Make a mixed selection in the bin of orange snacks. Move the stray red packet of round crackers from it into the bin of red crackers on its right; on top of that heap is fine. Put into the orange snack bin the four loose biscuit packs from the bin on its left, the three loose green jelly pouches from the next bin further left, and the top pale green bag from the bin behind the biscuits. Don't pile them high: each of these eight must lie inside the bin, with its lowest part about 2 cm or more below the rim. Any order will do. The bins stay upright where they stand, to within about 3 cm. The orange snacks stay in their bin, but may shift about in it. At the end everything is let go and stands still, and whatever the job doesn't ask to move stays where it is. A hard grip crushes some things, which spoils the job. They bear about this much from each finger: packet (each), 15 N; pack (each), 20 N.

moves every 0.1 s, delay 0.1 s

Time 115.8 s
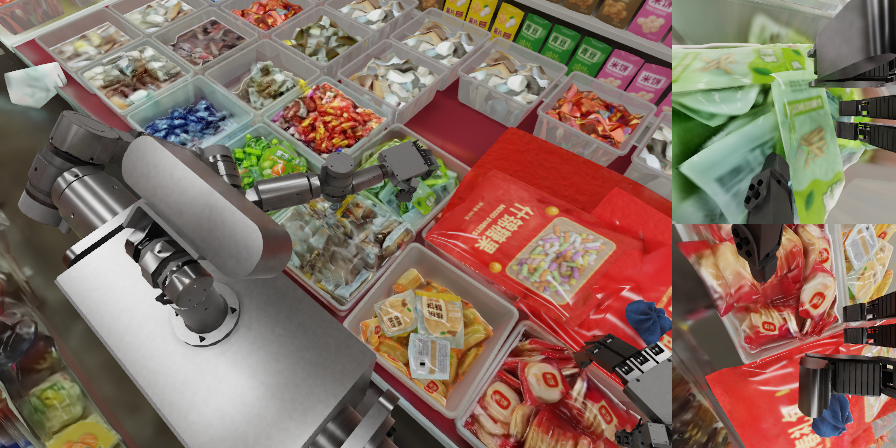C556 R625690284499600499493499400103e604654191 L553727433495600502553501585082e443672381

L497503500500500501508
L498504501500500501508
L498504501501500501508
L498503500501500501508
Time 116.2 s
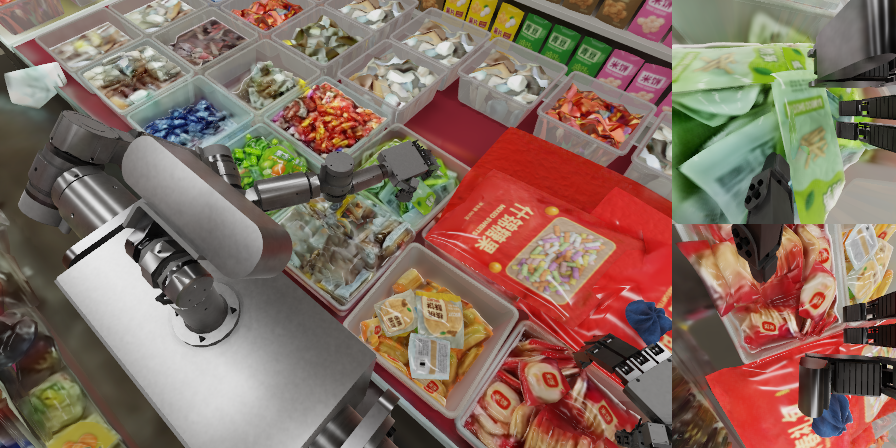C556 R625690284499600499493499400103e604654191 L553727433495600501553502585081e443672381

L497503501501500501508
L498503501500500501508
L498503500500500501508
L497503501501500501508
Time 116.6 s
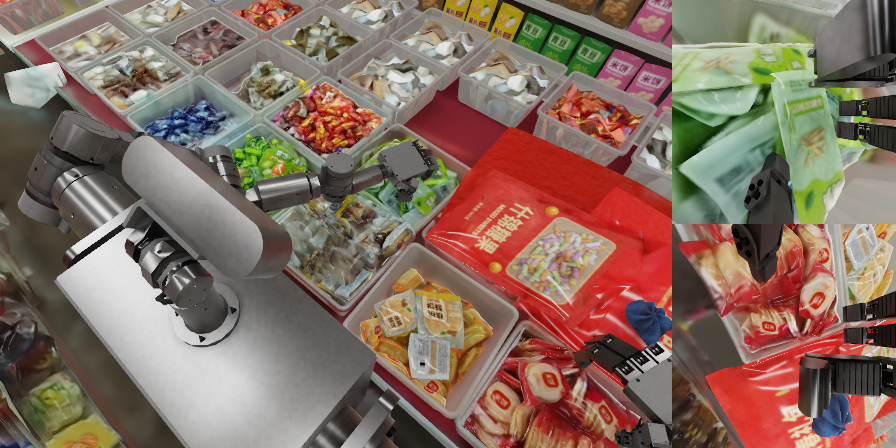C556 R625690284499600499493499400103e604654191 L553727433495600502553502585081e443672381

L497503501501500501508
L498503501500500501508
L498503500500500501508
L498503500501500501508
